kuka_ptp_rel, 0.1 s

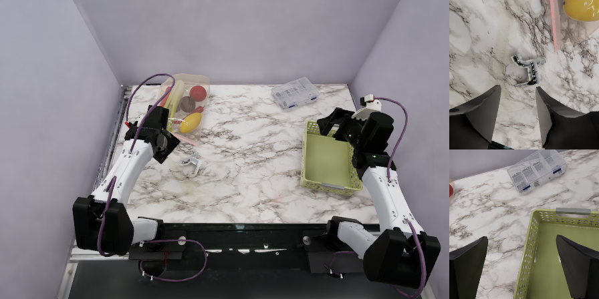R joints -10 58 41 -1 -17 13, 346 -305 238, 95 13 -29, 3 -95 -31, 89. L joints -9 72 58 -48 -12 -58, 287 268 156, 48 14 -87, 71 -64 29, 47. Camera -172 63 918, 52 0 -86, 0 -100 -1

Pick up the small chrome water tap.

L: PTP_REL {A1 0.76, A2 3.54, A3 2.20, A4 -1.85, A5 1.71, A6 -1.48}
L: GRIP(46.4)
